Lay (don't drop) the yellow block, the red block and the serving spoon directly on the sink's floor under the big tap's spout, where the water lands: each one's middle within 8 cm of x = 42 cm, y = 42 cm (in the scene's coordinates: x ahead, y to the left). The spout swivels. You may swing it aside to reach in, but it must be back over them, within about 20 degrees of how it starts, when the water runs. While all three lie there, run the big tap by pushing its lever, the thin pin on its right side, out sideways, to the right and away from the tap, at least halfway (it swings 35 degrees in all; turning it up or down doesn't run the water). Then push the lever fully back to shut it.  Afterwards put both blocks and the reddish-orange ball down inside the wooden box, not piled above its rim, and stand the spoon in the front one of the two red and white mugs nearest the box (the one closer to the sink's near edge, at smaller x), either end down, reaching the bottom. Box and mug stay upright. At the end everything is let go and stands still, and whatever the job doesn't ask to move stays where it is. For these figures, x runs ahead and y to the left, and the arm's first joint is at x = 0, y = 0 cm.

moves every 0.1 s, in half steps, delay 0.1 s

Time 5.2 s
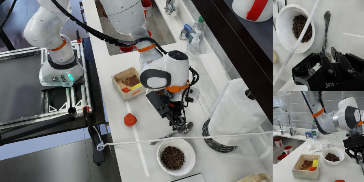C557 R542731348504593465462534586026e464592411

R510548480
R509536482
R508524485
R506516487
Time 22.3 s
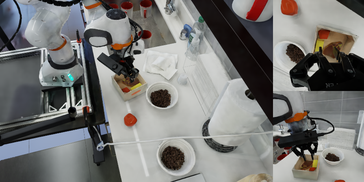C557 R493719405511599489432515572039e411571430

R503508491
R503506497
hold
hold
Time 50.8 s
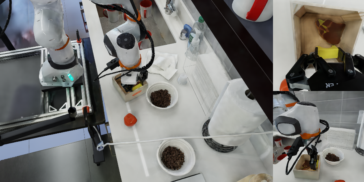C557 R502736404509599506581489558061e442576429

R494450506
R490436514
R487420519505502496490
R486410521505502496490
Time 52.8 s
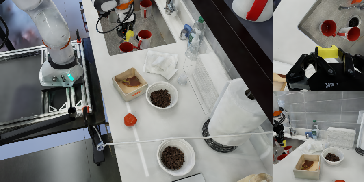C557 R489717484506599511551488585061e416571435

R496580687506478494490
R496584687508480493490
R495588687508480491490
R496590687508478491490
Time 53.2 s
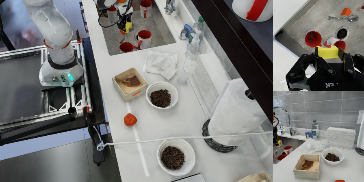C557 R487724509510598515540482590061e429575449

R499604675504480494490
R507616662503484495490
R517636633497488499490
R524654612494492502490
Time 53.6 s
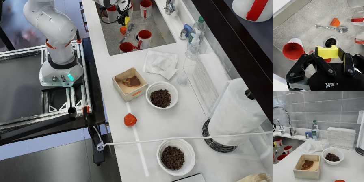C557 R484736532511598518531480593061e439584466

R529662587493496504490
R531666574492498507490
R527656556494500506490
R521646546493500504490
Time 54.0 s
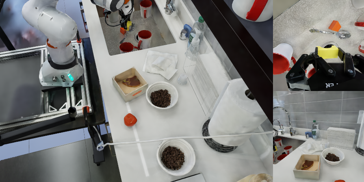C557 R487755540507599513530485594061e448598481

R514636537495500504490
R511628534495500504490
R508610531
R507596527497500503490
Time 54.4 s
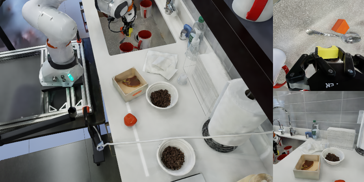C557 R488770543505599510530489595061e453610489

R504576524
R503562522
R500546519
R499534515
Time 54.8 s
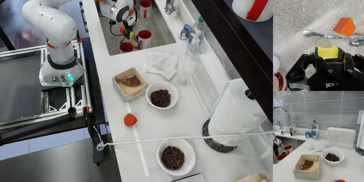C557 R489777544504599509530490595061e455617492

R496528512
R495524510
R495524510
R495524510
R494522508
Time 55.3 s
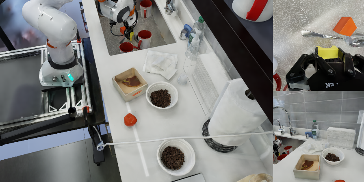C557 R490778545504599509530490595061e456619493

R494518508
R497510505
R499502504
hold
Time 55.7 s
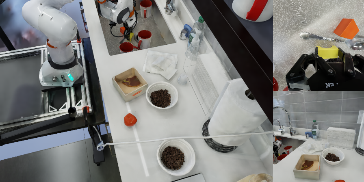C557 R489781546504600509530490595061e456621494

hold
hold
hold
hold
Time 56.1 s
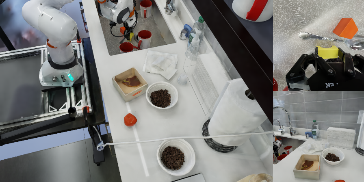C557 R489781546504599509531490595061e456621494

hold
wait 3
R499498498500498500514
R499498498500498500508
R499498498500498500508
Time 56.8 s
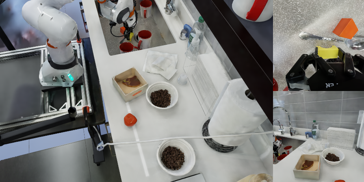C557 R489781546504599509531490595067e456621494

hold
hold
hold
hold
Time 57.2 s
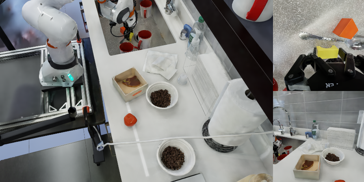C557 R489781546504599509530490595069e456621494

hold
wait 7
R499478496
R498460494
R497424491
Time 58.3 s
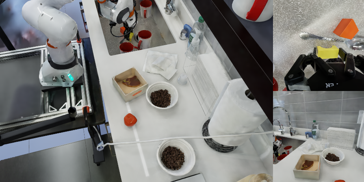C557 R489780546504599509530490595069e455618493

R496394487
R490362476504500499500
R486340463503500497500
R489326449504494494500
